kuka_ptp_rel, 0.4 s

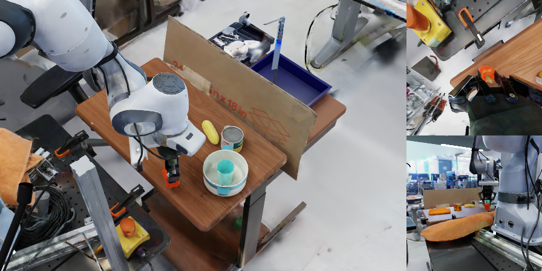R joints -2 20 -15 -140 13 157 2, 446 -152 65, -3 2 -100, 52 86 0, 40. Camera 17 -771 1175, 41 46 -78, 75 -66 0

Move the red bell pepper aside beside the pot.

PTP_REL {A1 -0.42, A2 1.74, A3 0.77, A4 0.29, A5 0.59, A6 1.68, A7 -0.34}
GRIP(0.5)
